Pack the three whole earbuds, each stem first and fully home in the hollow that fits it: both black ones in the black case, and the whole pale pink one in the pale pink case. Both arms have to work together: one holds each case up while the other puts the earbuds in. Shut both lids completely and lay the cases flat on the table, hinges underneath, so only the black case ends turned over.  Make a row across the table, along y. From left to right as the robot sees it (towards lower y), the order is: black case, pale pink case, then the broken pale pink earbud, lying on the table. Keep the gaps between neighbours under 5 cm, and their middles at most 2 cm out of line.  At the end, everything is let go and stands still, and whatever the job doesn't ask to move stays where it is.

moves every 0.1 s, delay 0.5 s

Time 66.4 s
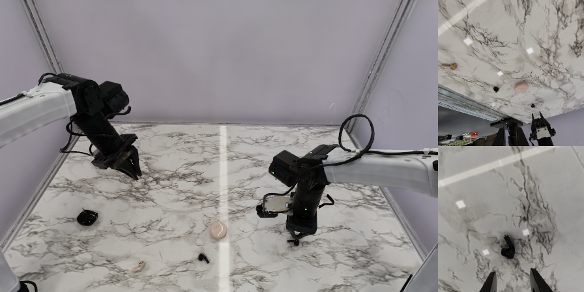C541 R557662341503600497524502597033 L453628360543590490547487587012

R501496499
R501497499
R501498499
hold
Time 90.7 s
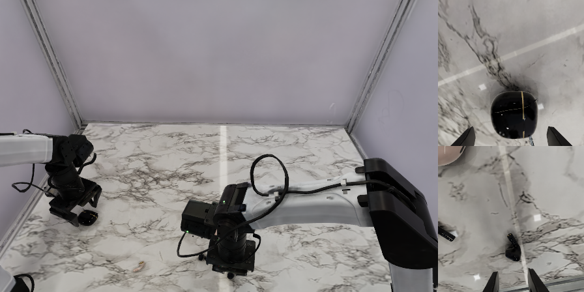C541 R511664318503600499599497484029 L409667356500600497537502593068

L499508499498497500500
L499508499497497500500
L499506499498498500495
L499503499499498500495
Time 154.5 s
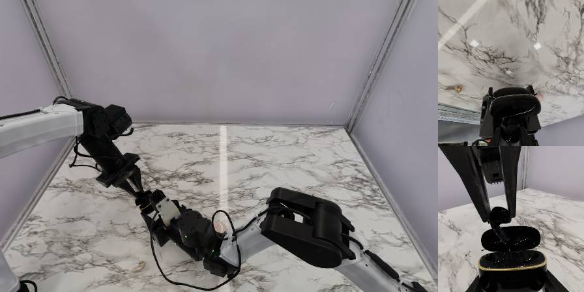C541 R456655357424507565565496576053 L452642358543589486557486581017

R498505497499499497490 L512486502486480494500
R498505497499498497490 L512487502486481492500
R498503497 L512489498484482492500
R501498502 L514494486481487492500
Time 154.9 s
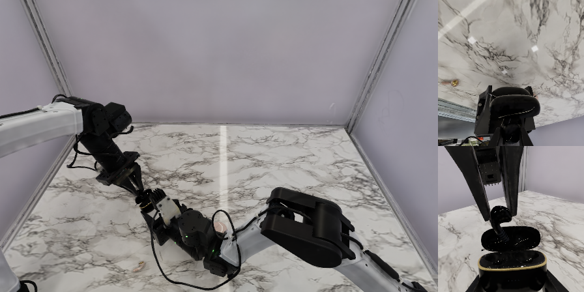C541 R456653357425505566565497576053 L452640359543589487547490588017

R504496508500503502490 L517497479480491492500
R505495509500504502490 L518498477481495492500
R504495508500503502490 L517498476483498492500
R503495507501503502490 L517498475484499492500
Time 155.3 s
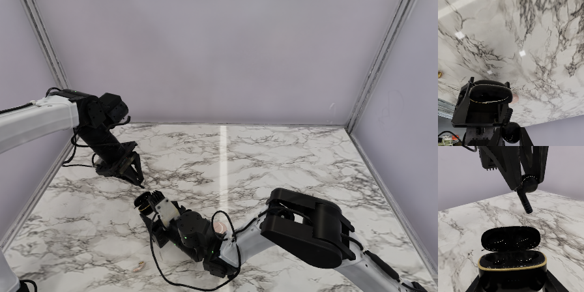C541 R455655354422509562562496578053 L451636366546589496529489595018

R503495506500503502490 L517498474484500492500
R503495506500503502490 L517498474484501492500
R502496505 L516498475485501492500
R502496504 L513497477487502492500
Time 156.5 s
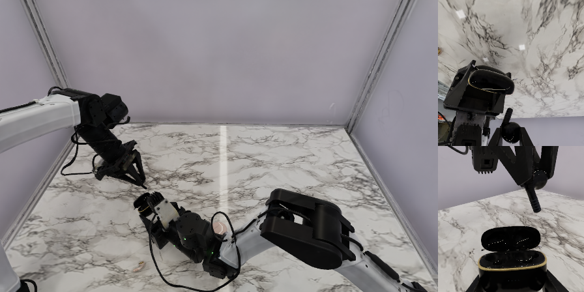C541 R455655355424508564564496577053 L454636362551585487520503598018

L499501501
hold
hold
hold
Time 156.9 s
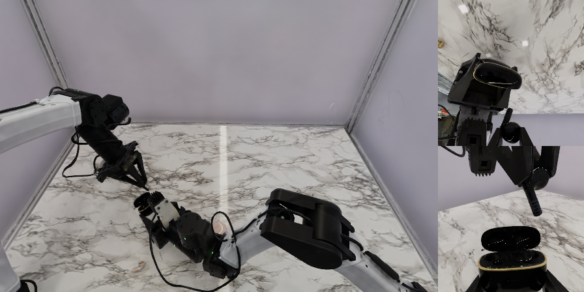C541 R455655355424508564564497577053 L455635361553584485520504598018

L499499502
L499498502
L499498502
L499498501
hold
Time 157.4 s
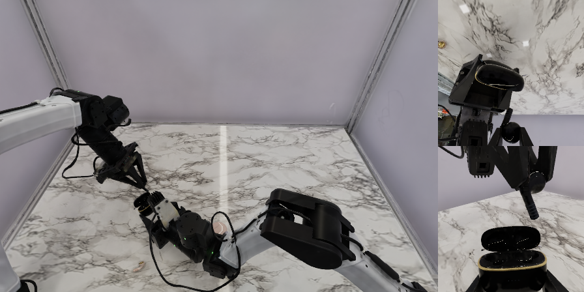C541 R455655355424508564564497577053 L455636360553584485520505598018

hold
hold
hold
hold
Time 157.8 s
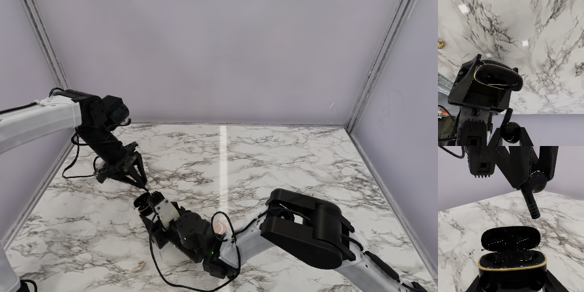C541 R455655355424508564564497577053 L455635361553584485520504598018

hold
L500501500500500502500
L500502499500499503500
L500504497501498505500
L501506495502497507500
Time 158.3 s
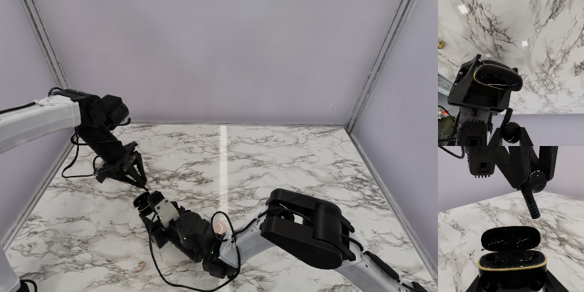C541 R455655355424507564564497577053 L455635361553584486520504598018

L502508493503497508500
L501509494502497507500
L501509497502497506500
L500510499501497504500
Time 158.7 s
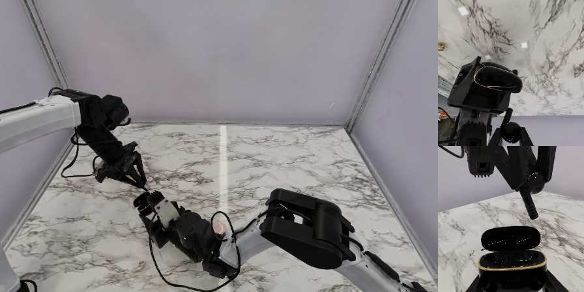C541 R455655355424507564564497577053 L454636361551585486519504598018

L501511500501498503500
L501509499
L502508499
L502506499
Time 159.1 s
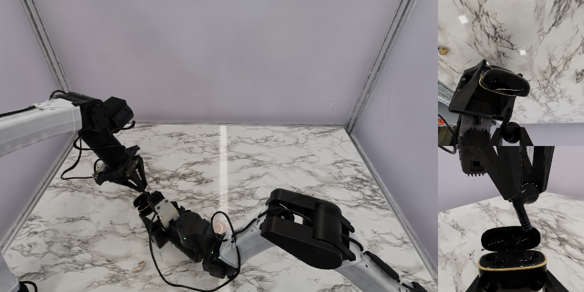C541 R455655355424507564564497577053 L455637358545589489517503598018

L502505499
L502503500
L501502499
L501502499
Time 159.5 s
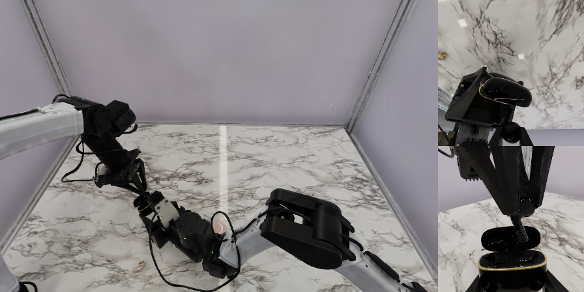C541 R455655355424507564564497577053 L455640358543590491516503599018

L501502498
L501502499
L501501499
hold
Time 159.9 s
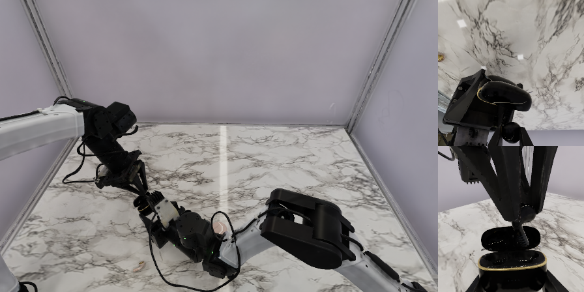C541 R455655355424507564564497577053 L455641358543590491515502599018

hold
hold
L500502500
L501504499
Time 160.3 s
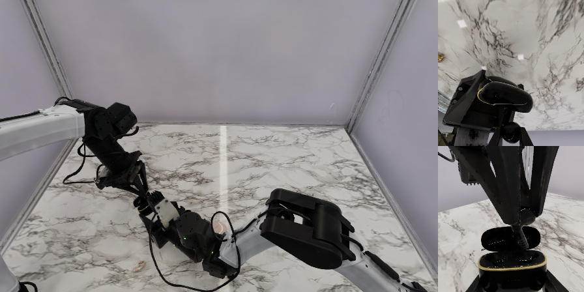C541 R455655355424507564564497577053 L455641358543590491516502599018

L502507499
L503509499
L503509500
L503509501
L502507501
L502504501
L502502500
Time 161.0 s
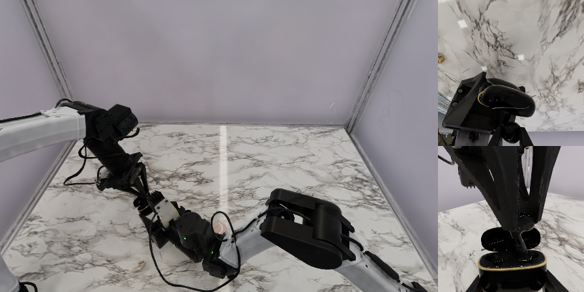C541 R455655355424507564564497577053 L456643357543590490516503599018

L503500498
L503500497
L503499496
L502499497
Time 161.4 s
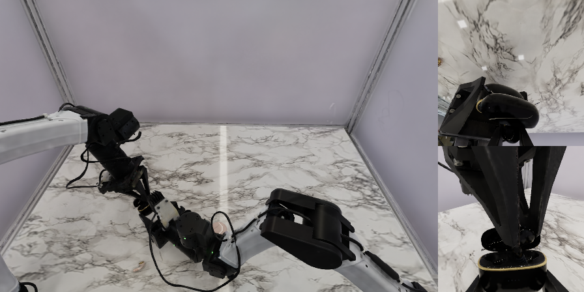C541 R455655355424507564564497577053 L456645357543590491516502599018

L502500497
L502502498
L501504499
L501505500
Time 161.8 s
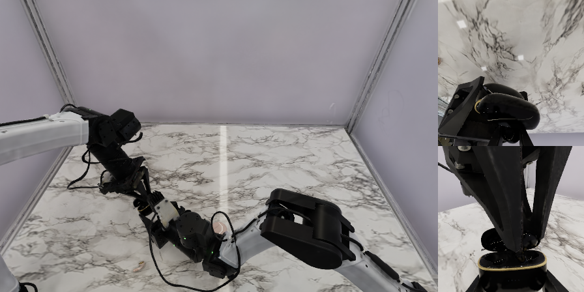C541 R455655355423507564564497577053 L457645357543590491516502599018

L501507500
L500507501
L500507501
L500506501
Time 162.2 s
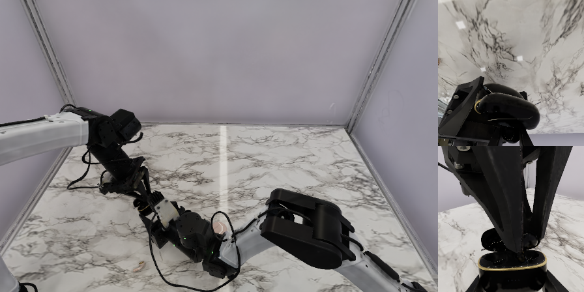C541 R455655355423508564564497577053 L457645357542590492515501599018

R500498500 L500505501
R500498500 L500505501
R500498500 L500505501
R500498500 L500505501
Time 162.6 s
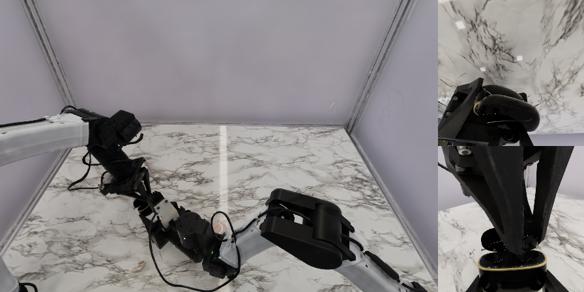C541 R455655355424508564564497577053 L457646357542590492515501599018

R500498500 L500505500
R500498500 L500505500
R500498501 L501504500
R500497500 L501503499
R500496500 L501502499
R500495500
R500495501
R500495500
R500495500 L499501500500500500490
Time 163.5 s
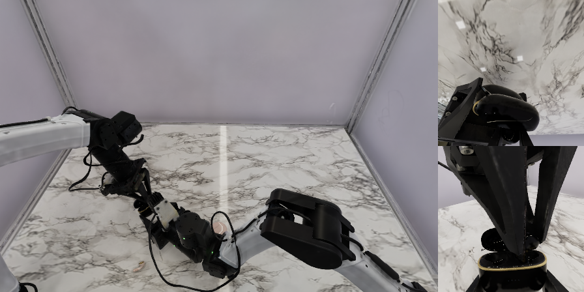C541 R455656355424510564564496577053 L457647357542590492515502599018

R500495500
R500495500 L499501500500500500514
R500495500
R500495500
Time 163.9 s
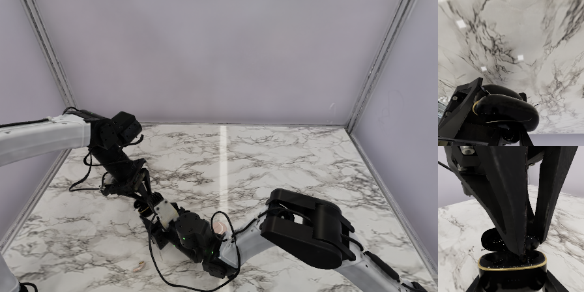C541 R455656355424510564564496577053 L457647357543590491516502599018

L496501502501499503491
L495502502501499504490
L494502502500499504492
R501502501 L494502501500499504500
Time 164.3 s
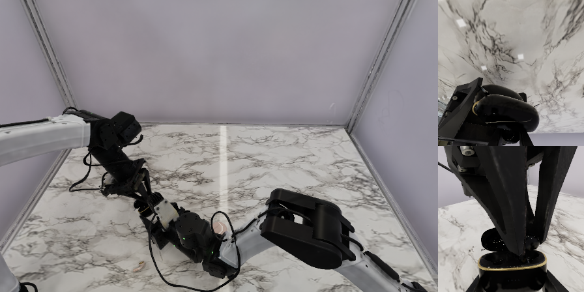C541 R455655355424508564564497577053 L458647357546588490516503599029

R501502501 L495502500500499504500
R501502501 L495502500500499504500
R501502501 L495502500500499503500
R501502501 L495501500499499503500
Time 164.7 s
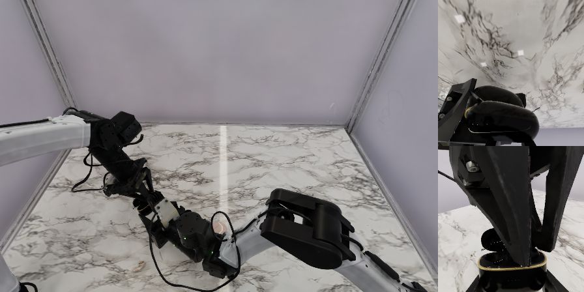C541 R455654355423507564564497577053 L459646357547588491517501599020

R501502501 L497500499
R501502501 L497500499
R501501501 L497500500500499501505
R501501501 L498500500500499501505
R502501501 L498500500
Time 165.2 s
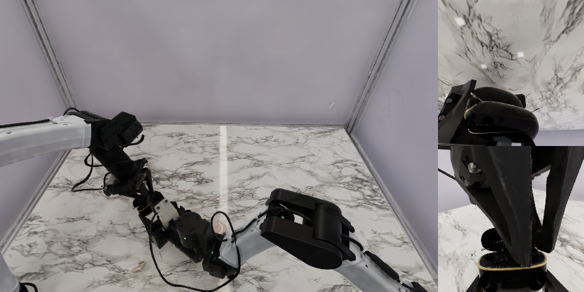C541 R455654355423507563563497577053 L459647357545589491517501599020

R502500502 L498499502
R502500502 L498499502
R501500501 L498499502
L498498502
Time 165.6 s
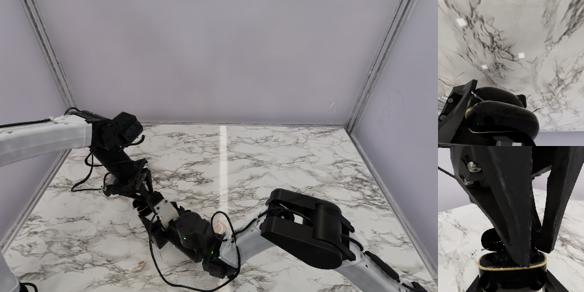C541 R455655355423508563563497578053 L458647357544589490517503598024

L498497502
L497492503
L496488503
L494481505
L494475506
L496475505
L499479503500501496500
R498504497500497498490 L509483498500503493500
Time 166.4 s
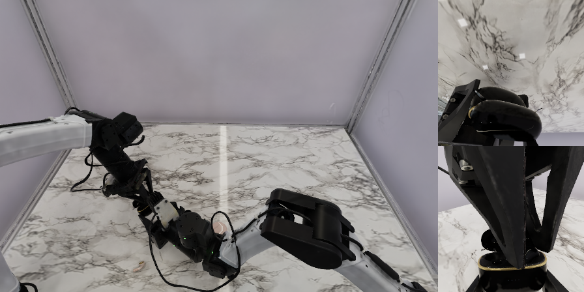C541 R455655355423508563563497577053 L458646357543590490517503599024

R497507496499497497490 L516485496500505490500
R498507497499497496490 L518486497501505489500
R498507497499497497490 L520486498501505488500
R498507497499497497490 L520485499501505488500
